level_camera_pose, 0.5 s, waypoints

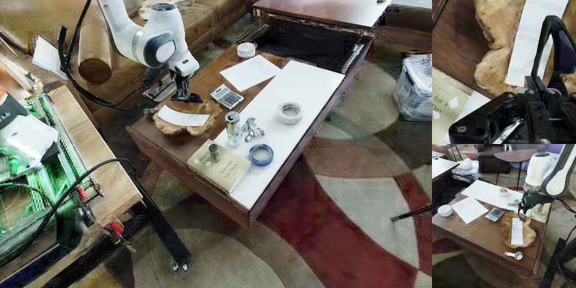R -188 571 679, -5 100 5, 10 -4 99, 5. Camera 746, -9 79 61, 99 12 0
R453643420495600505510496599005

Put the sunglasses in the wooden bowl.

R440657423496600506526495596000
